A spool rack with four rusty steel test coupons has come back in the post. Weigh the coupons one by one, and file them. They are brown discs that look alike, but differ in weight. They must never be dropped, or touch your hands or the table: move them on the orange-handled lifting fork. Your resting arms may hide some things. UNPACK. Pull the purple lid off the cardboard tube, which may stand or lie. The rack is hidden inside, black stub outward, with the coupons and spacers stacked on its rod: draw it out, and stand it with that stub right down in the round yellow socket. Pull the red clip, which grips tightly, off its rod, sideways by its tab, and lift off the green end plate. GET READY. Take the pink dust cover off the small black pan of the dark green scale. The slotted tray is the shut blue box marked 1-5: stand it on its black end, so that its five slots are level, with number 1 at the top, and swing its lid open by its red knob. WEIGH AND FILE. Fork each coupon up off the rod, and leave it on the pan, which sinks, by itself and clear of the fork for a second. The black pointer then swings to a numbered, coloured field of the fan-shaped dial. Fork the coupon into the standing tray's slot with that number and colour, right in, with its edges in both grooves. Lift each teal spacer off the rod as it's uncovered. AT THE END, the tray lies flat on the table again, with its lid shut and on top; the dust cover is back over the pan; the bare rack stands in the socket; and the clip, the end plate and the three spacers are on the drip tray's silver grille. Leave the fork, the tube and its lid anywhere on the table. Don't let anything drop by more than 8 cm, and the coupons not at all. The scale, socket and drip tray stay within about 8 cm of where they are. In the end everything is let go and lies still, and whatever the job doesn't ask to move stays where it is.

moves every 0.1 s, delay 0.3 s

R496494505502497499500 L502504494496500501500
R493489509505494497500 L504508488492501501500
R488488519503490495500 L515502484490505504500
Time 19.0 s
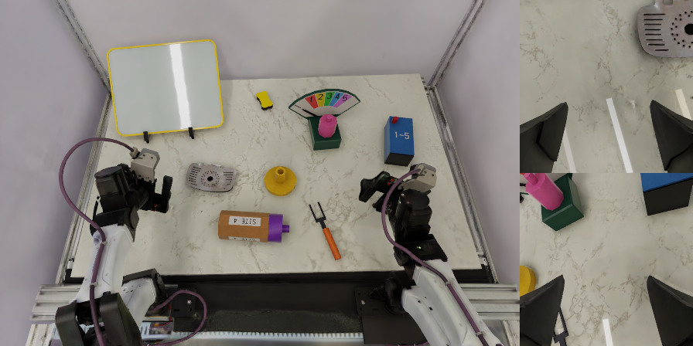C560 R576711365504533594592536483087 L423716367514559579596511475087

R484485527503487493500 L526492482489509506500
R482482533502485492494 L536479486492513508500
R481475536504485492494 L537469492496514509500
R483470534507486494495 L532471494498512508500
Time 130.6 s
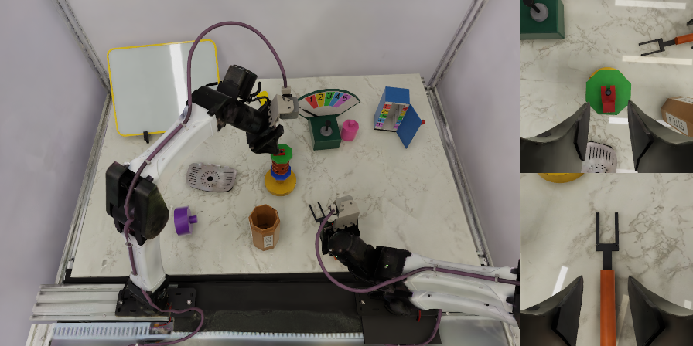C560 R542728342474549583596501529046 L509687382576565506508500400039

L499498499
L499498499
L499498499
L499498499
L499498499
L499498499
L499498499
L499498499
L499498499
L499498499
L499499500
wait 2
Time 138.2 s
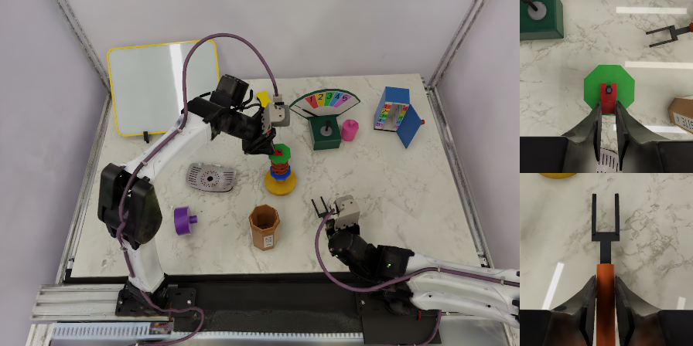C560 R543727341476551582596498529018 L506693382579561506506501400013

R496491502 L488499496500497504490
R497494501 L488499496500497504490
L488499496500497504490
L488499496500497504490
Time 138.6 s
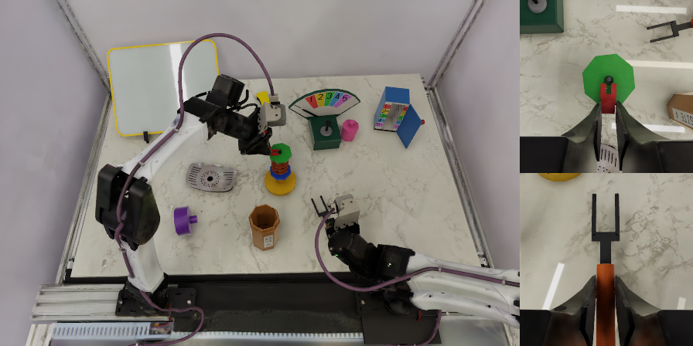C560 R542725341475551582596499529018 L504693382578562506507501400013

L489499497500497504490
L492499499500497502490
L496499500
hold
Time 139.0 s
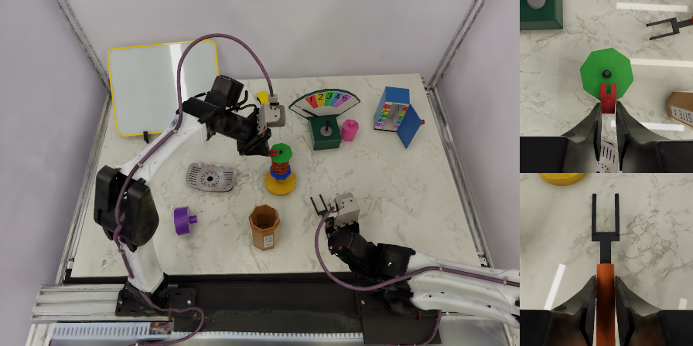C560 R542724341475551582596499529018 L502693381577563507509500400013

L502498502
L503498502
L503498502
L502498502
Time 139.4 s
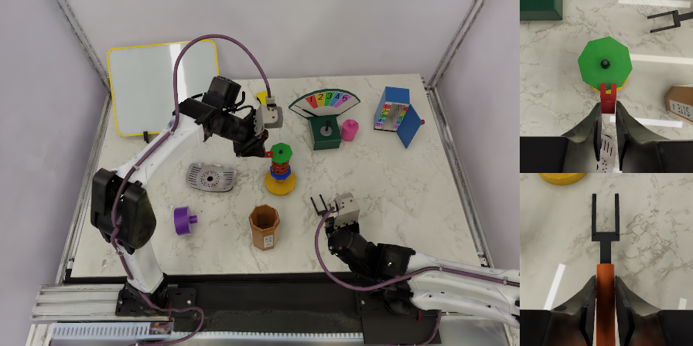C560 R542724341475551582596499529018 L500693380575565508510500401013

L502498502
L502498502
L502498502
L502498502
L502498502
L502499501
L502499501
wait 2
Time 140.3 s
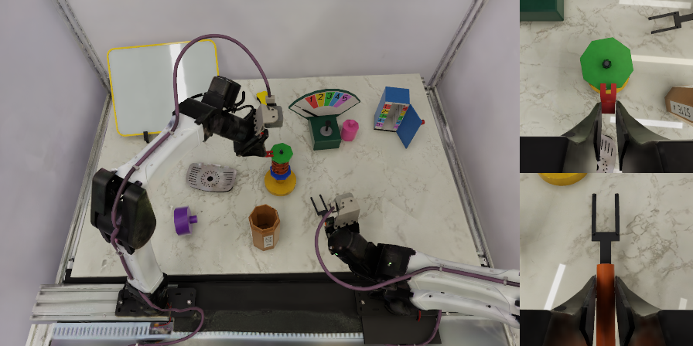C560 R542724341475551582596499529018 L500693381576565509511501401013

hold
L498499495497501502490
L495499490494500503490
L490484497499500501490
L485471505505500498490
L474481508506498498490
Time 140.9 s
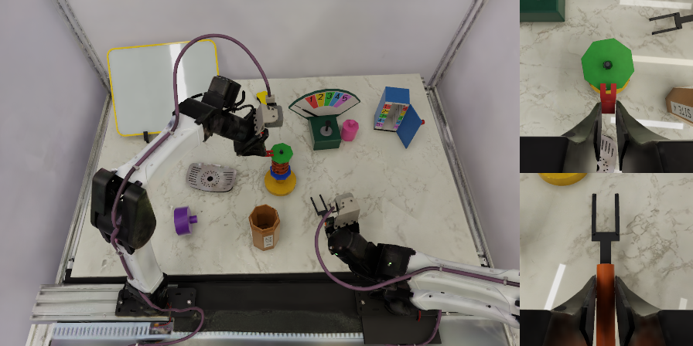C560 R542724341475551582596499529018 L500693380576565509511500401013

L465494506506497498490
L464506499504498499490
L466519495503499499490
L469525497503499499490
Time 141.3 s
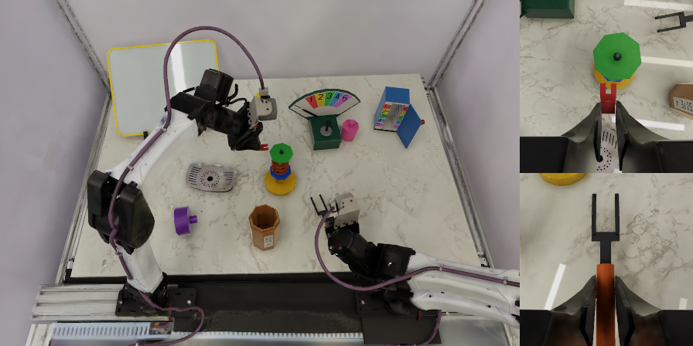C560 R542724341475551582596499529018 L496689384576564513515503401013

L471527498503499498490
L471527500504499498490
L472526501505499498490
L473528501506499498490
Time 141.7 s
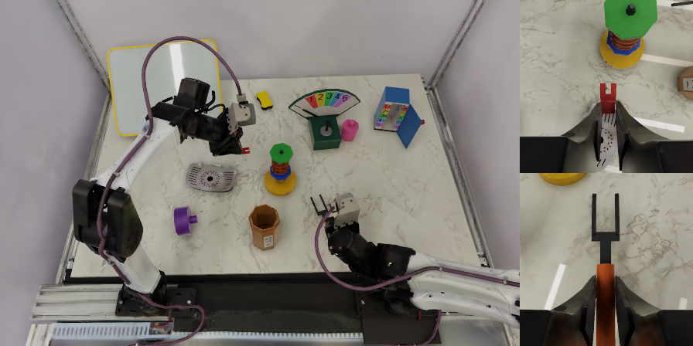C560 R542724341475551582596499529018 L483695383574565518521503402013

L482519501505500498490
L483521501505500499490
L483522502505499499490
L478531500504498499490
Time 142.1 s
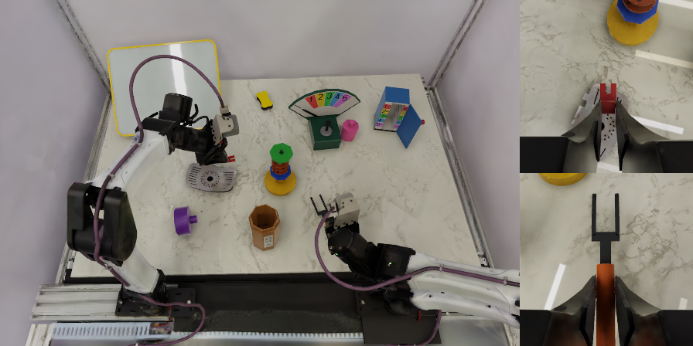C560 R542724341475551582596499529018 L473705383573565522527503404013

L481526499503499499490
L485525498502499499490
L490524498502500498490
L491529494500500498490
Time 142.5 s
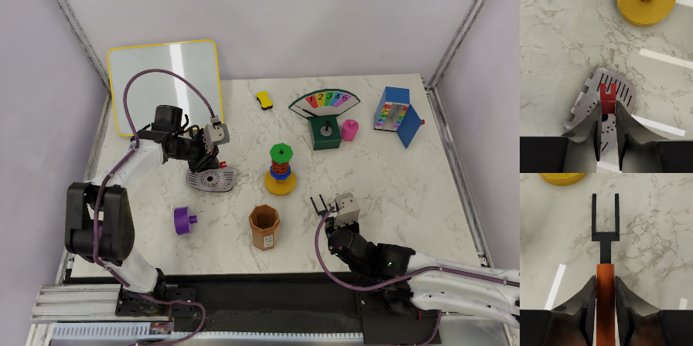C560 R542724341475551582596499529018 L465715384571565527532504405013

L492527494
L497525494498502499490
L501524494498503499490
L503524492496503499490
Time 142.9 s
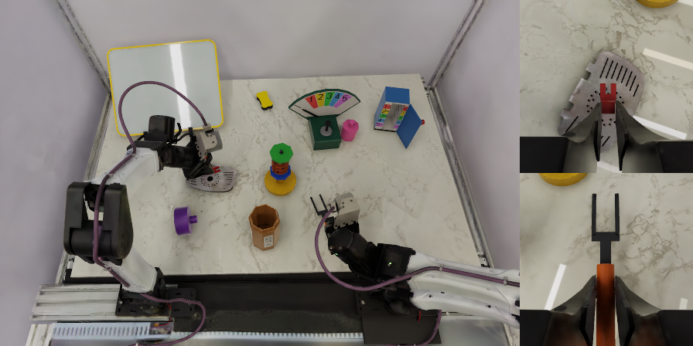C560 R542724341475551582596499529018 L462720384570565530535506407013

L502523491496503499490
L502520491496503499490
L502519490496503499490
L502519489496503499490
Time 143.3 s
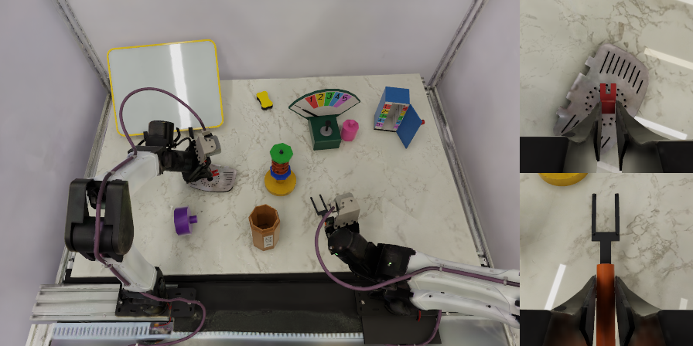C560 R542724341475551582596499529018 L461724384570565530536506407013

L502520488495503499490
L502518489495502499490
L502515490496502498490
L502512490496502498490
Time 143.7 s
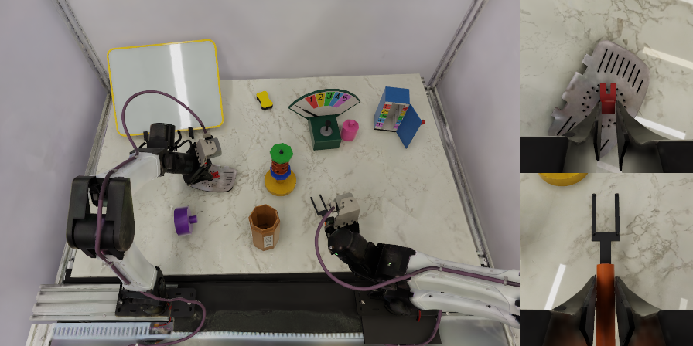C560 R542724341475551582596499529018 L460727383570565530535505407013

L502511491496502498490
L502510491496502499490
L502510491496502499490
L502510491497502499490
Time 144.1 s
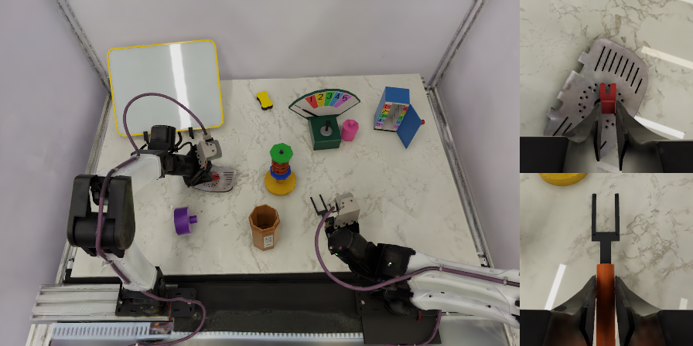C560 R542724341475551582596499529018 L461729383570565529535504407013

L502507493498502499490
L501503496
hold
hold
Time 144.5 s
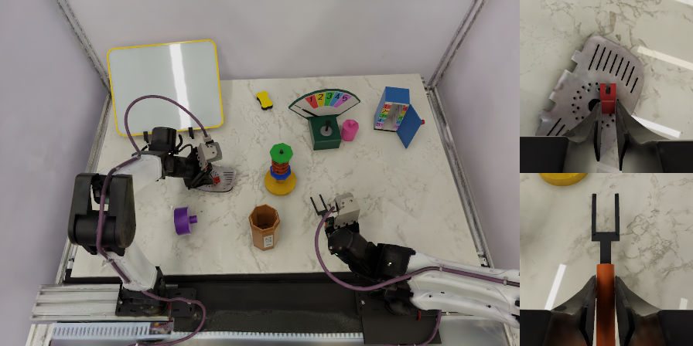C560 R542724341475551582596499529018 L461731380571566526534501406013

hold
hold
L500499501500500500516
L500500501500500500516
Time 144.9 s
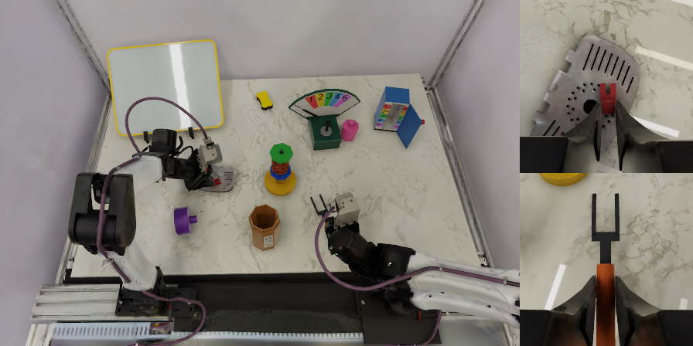C560 R542724341475551582596499529018 L461731380571565526533501406013

L500500501500500500515
hold
hold
hold
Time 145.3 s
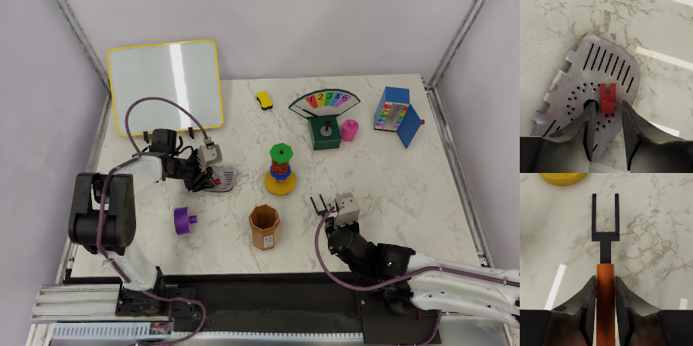C560 R542724341475551582596499529018 L461731380571565526533501406027

hold
L500496501
L500494502502500500500
L500488502503500500500
L500482503505500500500
L499476501503498500500
L499469500502497500500
L503456505502489499500
L507446512501482498500
L517438512502477498510
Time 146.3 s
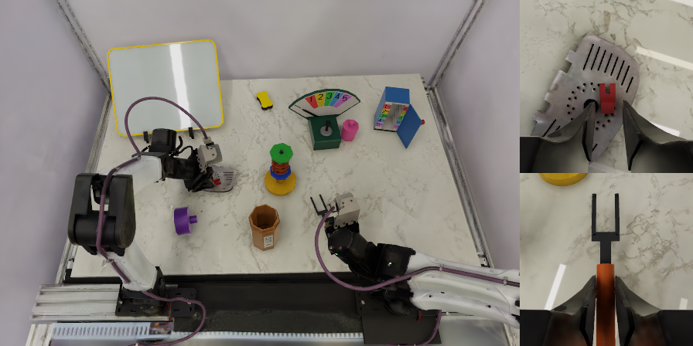C560 R542724341475551582596499529018 L461729380571565526533501406028

L524434511502474498510
L531435509503473498521
L532435511504471497514
L533436514505469496523
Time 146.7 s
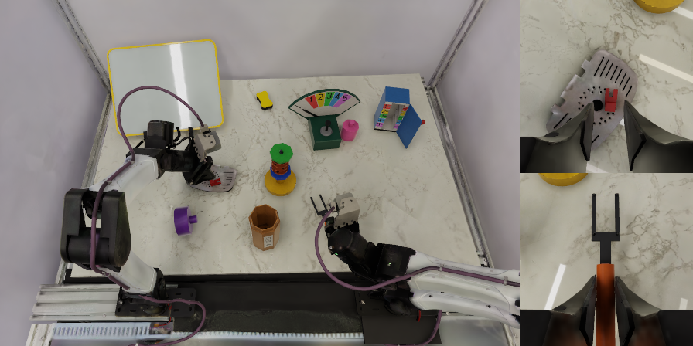C560 R542724341475551582596499529018 L464717381569563535544501410034

L534437516506468495514
L539438517508467494523
L542439518509467493514
L541448517510469492512
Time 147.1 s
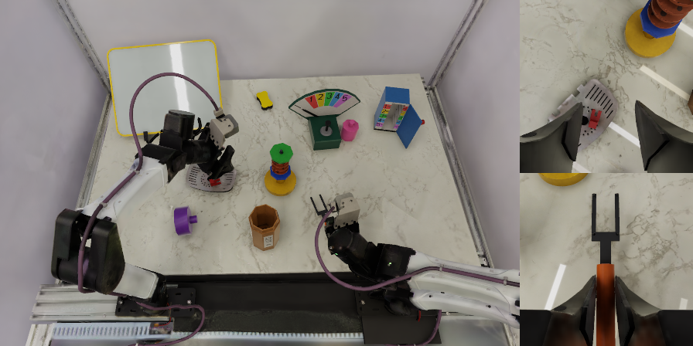C560 R542724341475551582596499529018 L478700382562562549562501421064

L538460518509471491500
L535473518507473492500
L522479517506478493500
L524480515507483493500
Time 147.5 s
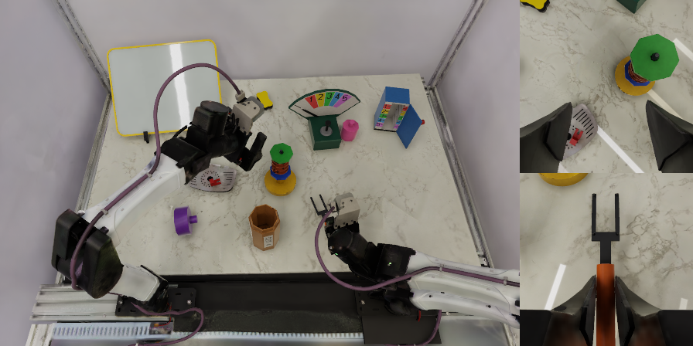C560 R542724341475551582596499529018 L494687383554556563575502434079

L524481513508486493500
L529482510509489493500
L531485507508492493500
L525484507508492493500
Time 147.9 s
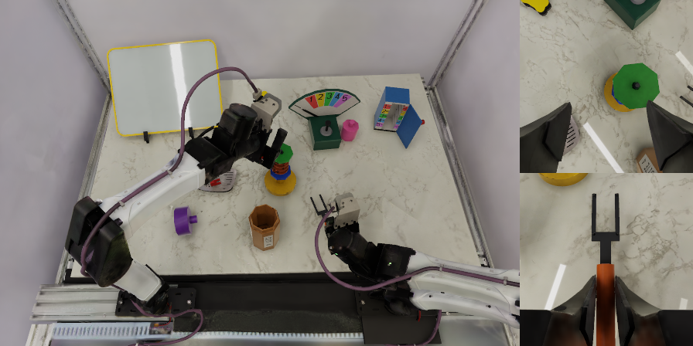C560 R542724341475551582596499529018 L501688384546555569583501444079

L515479510508492493500
L510480510508492493500
L507483508507493494500
L507486507506494495500
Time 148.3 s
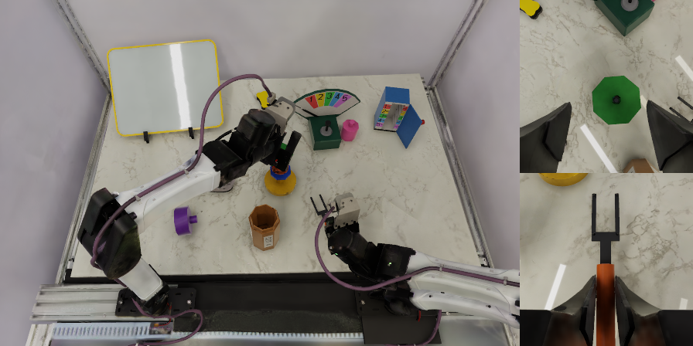C560 R542724341475551582596499529018 L509691383546555570583501444079

L507491505505495497500
L506494504504495497500
L506496503504495498500
L505495503504495497500
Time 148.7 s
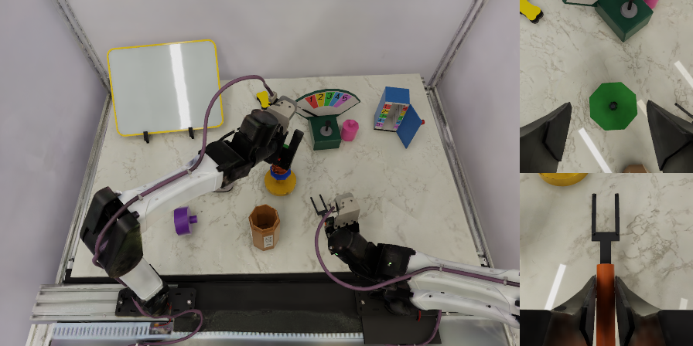C560 R542724341475551582596499529018 L510690384546553571584500446079

L505493504505495497500
L503493504505495497500
L502493504505495497500
L502493504504495498500
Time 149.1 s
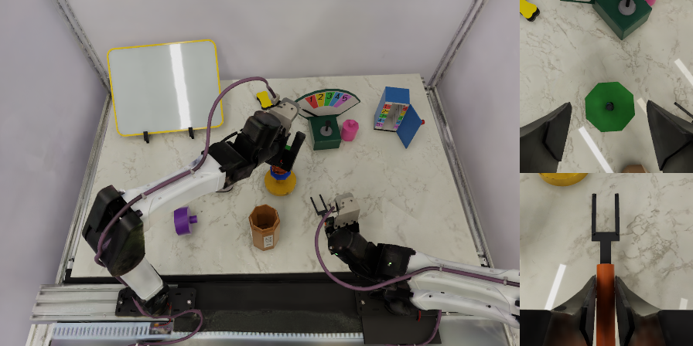C560 R542724341475551582596499529018 L511691384546554571584501445079

L502494503504495498500
L501494503504495498500
L501495503504495498500
L500496503503496499500
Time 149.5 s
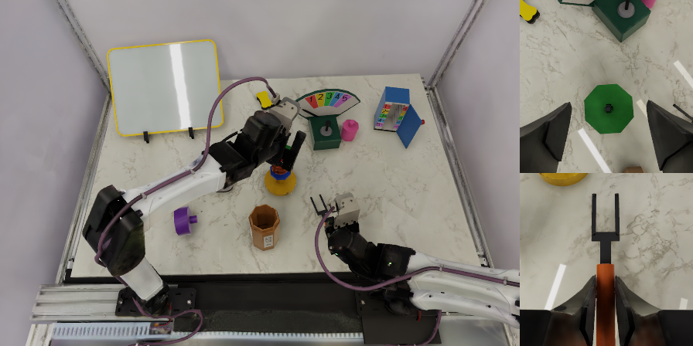C560 R542724341475551582596499529018 L511691384546553571584500445079

L498498503502497499500
L498498502
hold
hold
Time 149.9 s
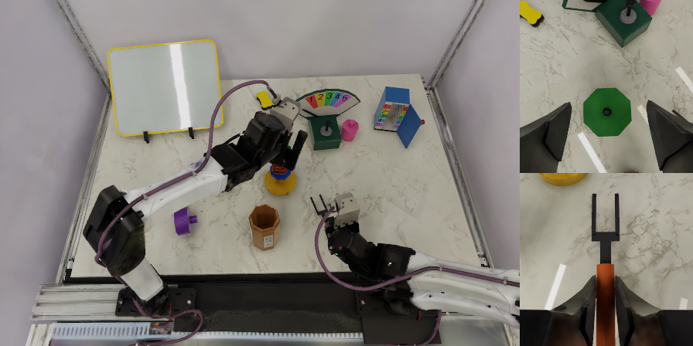C560 R542724341475551582596499529018 L512690385544550574586501448079

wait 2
L501499501500500499500
L503499502502500498500
L503506502
L502511502
L501513501
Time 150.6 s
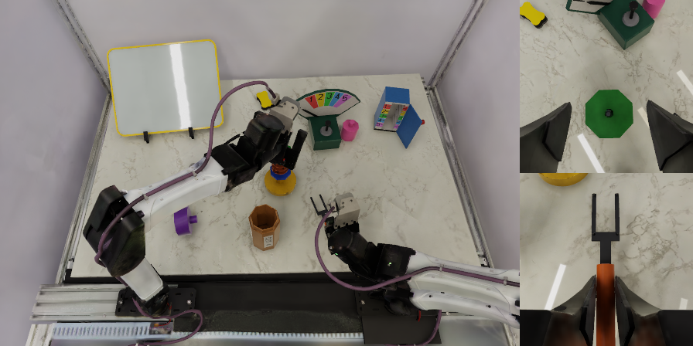C560 R542724341475551582596499529018 L512690385544549575586501450079

L501510501500500499500
L501508501
L501508501499500500500
L500511500
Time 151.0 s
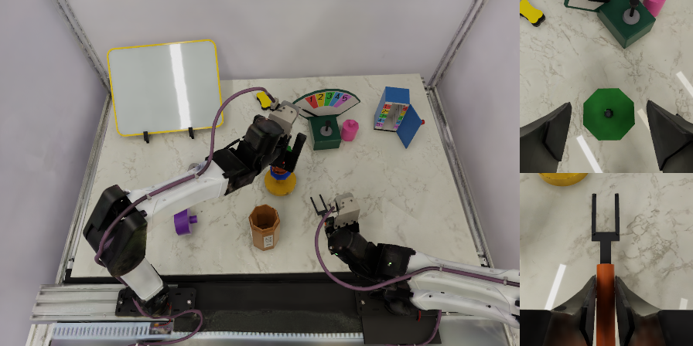C560 R542724341475551582596499529018 L512693385544548576586501450079

L500511500498500501500
L500513499
L500510500
L500508500
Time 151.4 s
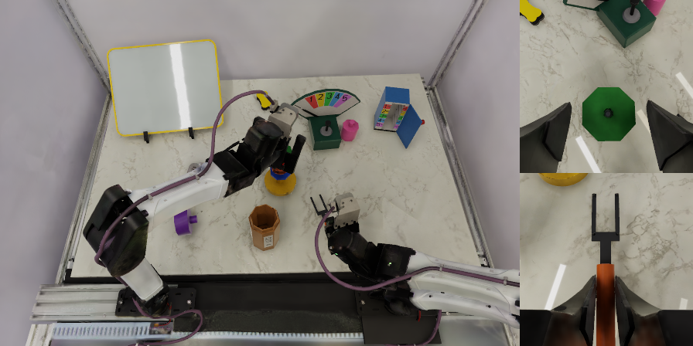C560 R542724341475551582596499529018 L512695385544548576586500450079

L501506501
L501505501
L501505501
L501505501
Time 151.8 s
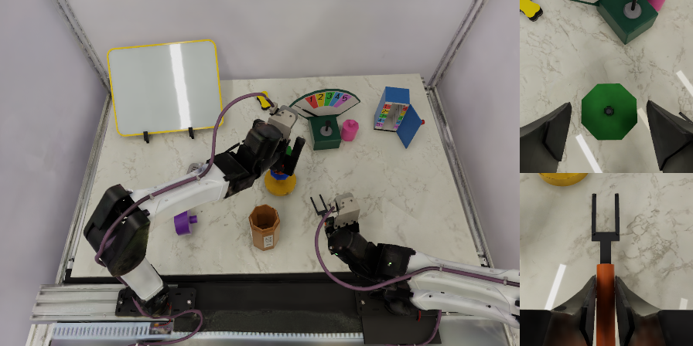C560 R542724341475551582596499529018 L511696384544549575587500450079

L501505501
L501504500
hold
hold
hold
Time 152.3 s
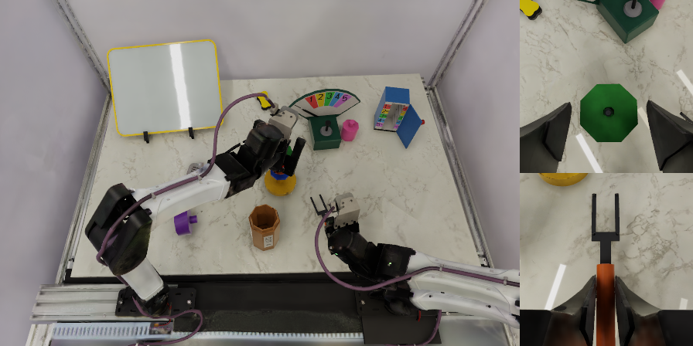C560 R542724341475551582596499529018 L512698385543550575587500450079

L500499500500500500460
L500499500500500500460
L500499500500500500460
L500499500500500501460
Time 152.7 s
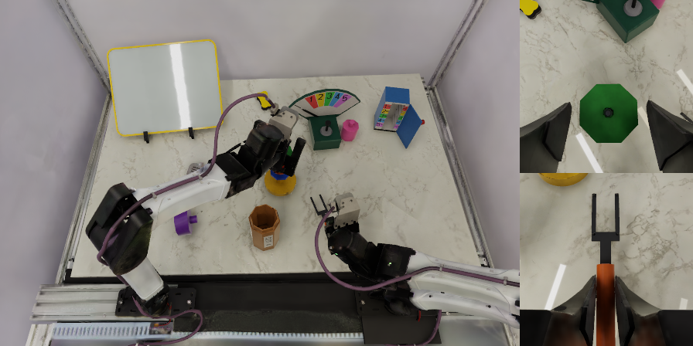C560 R542724341475551582596499529018 L512698385543550575587500450074

L500499500500500501460
L500499500500500501460
L500491500
L499483500501500500490
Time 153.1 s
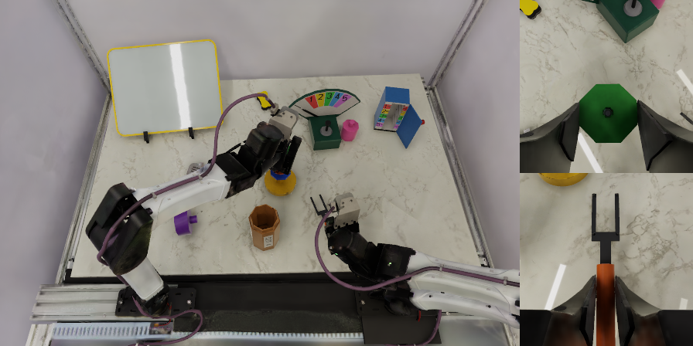C560 R542724341475551582596499529018 L512698385543550575587500450058

L499476499
L500470500
L500465500
L499462499
L500461500503500498490
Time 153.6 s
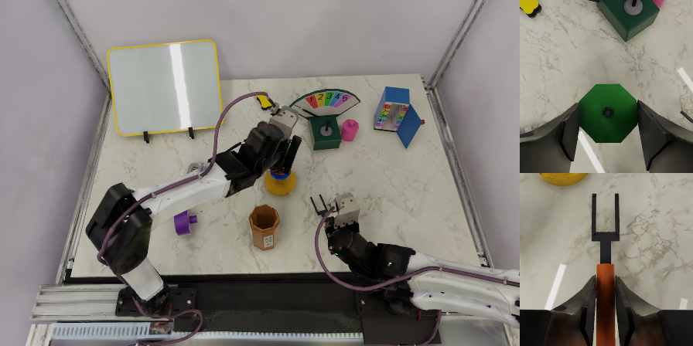C560 R542724341475551582596499529018 L512696385543551575587501450058

L501458501504500496490
L500466500504500497490
L499475499503500497490
L498485498502500499490
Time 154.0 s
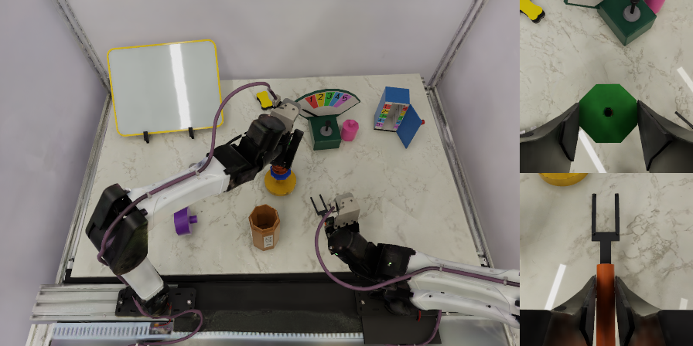C560 R542724341475551582596499529018 L512691385543551575587501450058

L497489497501500500490
L497491497
L497491497
L498491498
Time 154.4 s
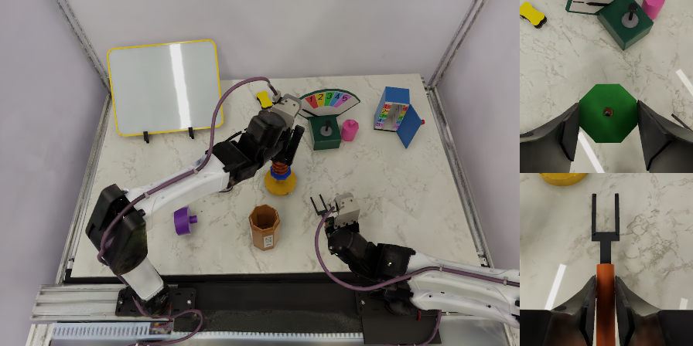C560 R542724341475551582596499529018 L513689385543550575587500450058

L498491498
L498491498
L498491498
L498491498
L498491498
L498491498
L498492498
L498494498
L499497499
hold
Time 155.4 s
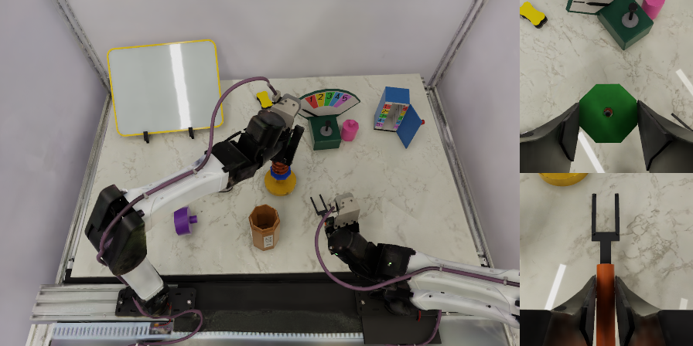C560 R542724341475551582596499529018 L512688385543550575587500450058

L500502500
L500502500
hold
hold
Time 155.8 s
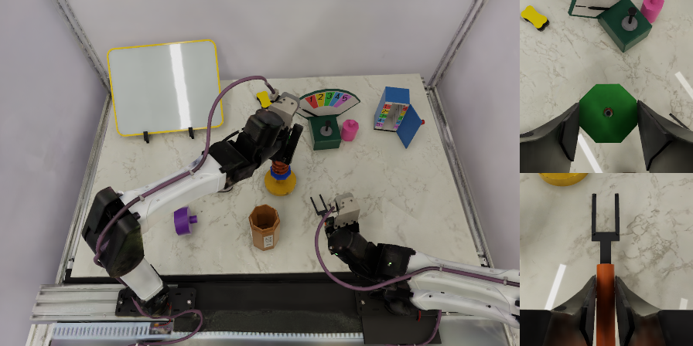C560 R542724341475551582596499529018 L512686385543549575587500450058

hold
L501498499
L502495498500502499490
L491491499501504498490
L479488500503506497490
L466491502503506497490
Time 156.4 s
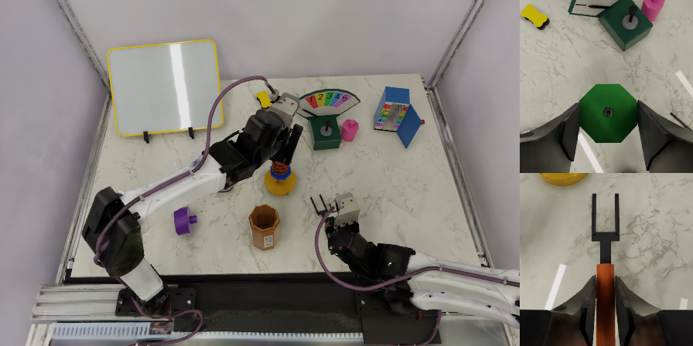C560 R542724341475551582596499529018 L512687384543550575587501450058

L456497505503505497490
L459501508503504497490
L462509508503505498490
L465512507503505498490
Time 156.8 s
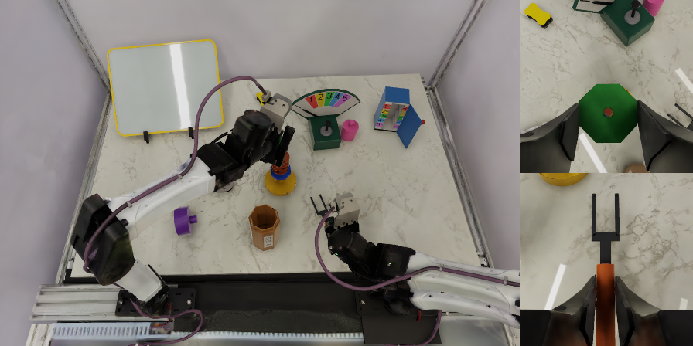C560 R542724341475551582596499529018 L505685383545549575585501448058

L467512507503505498490
L467512508504505498490
L468513508505506497490
L468515508505506497490
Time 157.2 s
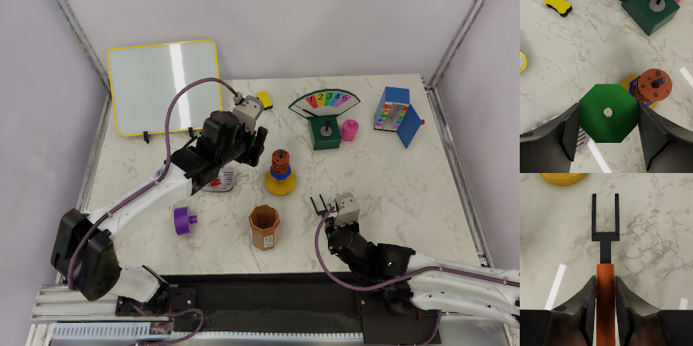C560 R542724341475551582596499529018 L489690385544550575586501448058

L469517508505506497490
L470517508506506498490
L472517508506506498490
L472519508506506498490
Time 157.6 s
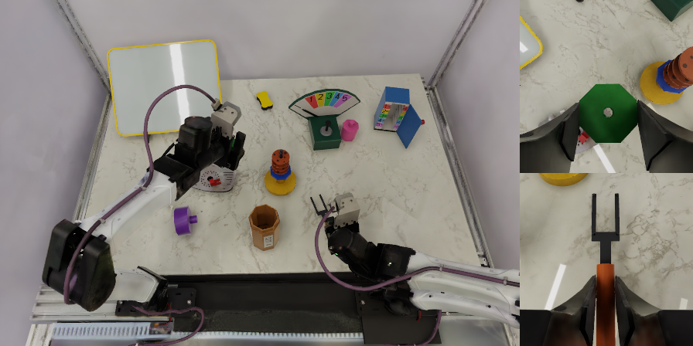C560 R542724341475551582596499529018 L478696387544549575586501448058

L472519509506505498490
L473520508507505498490
L474524508506505499490
L474528508505505499490
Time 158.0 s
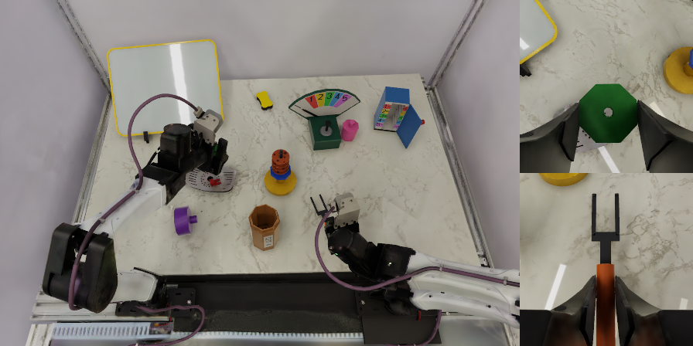C560 R542724341475551582596499529018 L466704388544549575586502448058

L473531509503504499490
L482524507503504499490
L486524505502503499490
L491523504502503498490
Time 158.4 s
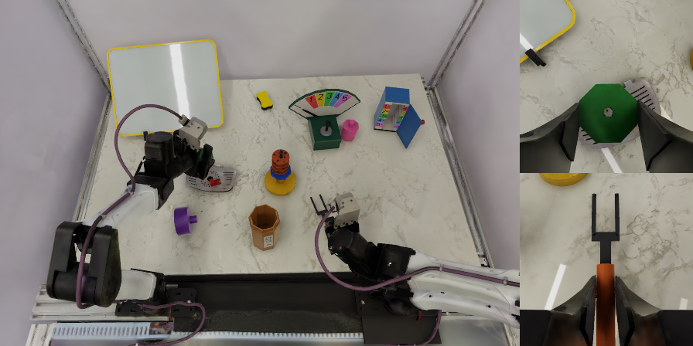C560 R542724341475551582596499529018 L454713390543547577586504449058

L489527504501501498490
L491523502
L496520500500502498490
L500515500500503498490
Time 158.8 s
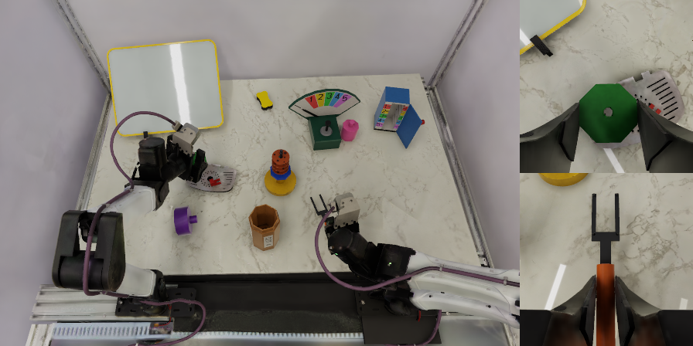C560 R542724341475551582596499529018 L450718391543547577586504450058

L501516499500503498490
L500518497499502498490
L500516496499502498490
L500514497499502498490
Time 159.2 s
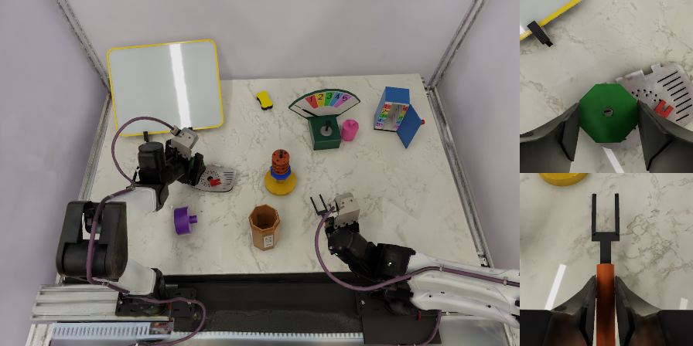C560 R542724341475551582596499529018 L449723392542548577587504451058

L500514497498502498490
L500515496498502498490
L500516495497502498490
L500514495498502498490
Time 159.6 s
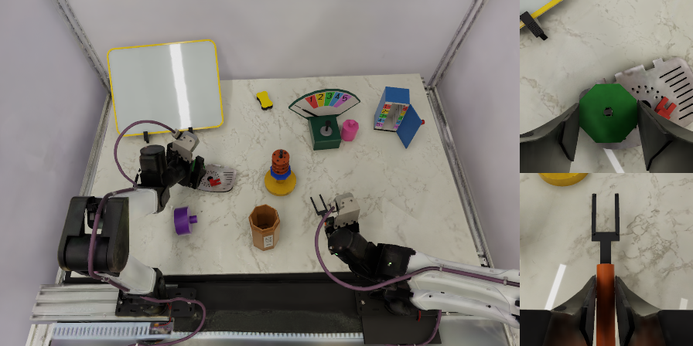C560 R542724341475551582596499529018 L449727391542549577587503451058

L500511497498502498490
L500508497499502498490
L500507498499502498490
L500507498499502498490
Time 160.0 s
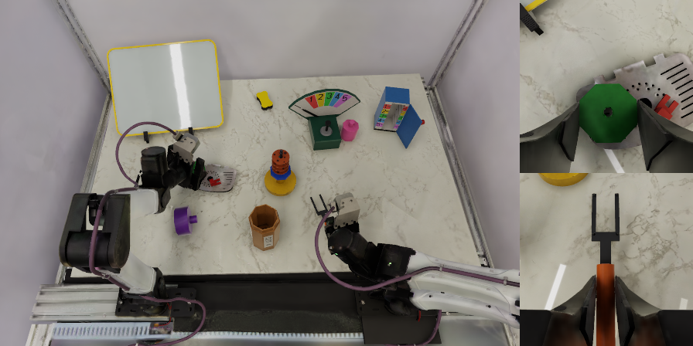C560 R542724341475551582596499529018 L449729390542550576587502451058

L500507498499502498490
L500507497
L501504497
L502501499
